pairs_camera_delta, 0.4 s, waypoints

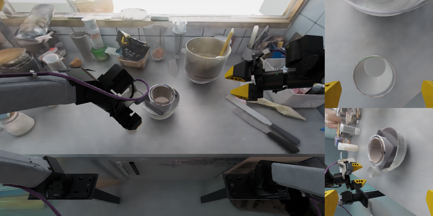R 240 -83 466, -78 -1 62, 56 42 71, 92. L -132 35 541, 23 38 90, 73 55 -41, 81. Camera 568, 1 -61 -79

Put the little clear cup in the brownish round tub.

R: position x=+0 y=+0 z=+0 rotation rx=-0.2 ry=+0.4 rz=-0.3 grip=+1 | L: position x=-13 y=+5 z=+3 rotation rx=+1.6 ry=+0.8 rz=-2.2 grip=+1
